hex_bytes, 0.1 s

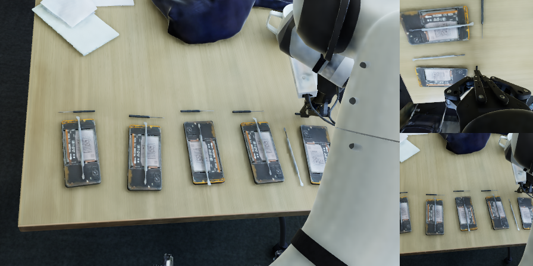R 419 824 647, -2 100 1, -7 -1 100, 5. Camera 850, 16 82 55, 98 -19 0

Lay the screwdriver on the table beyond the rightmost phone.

800800800800800800FF9
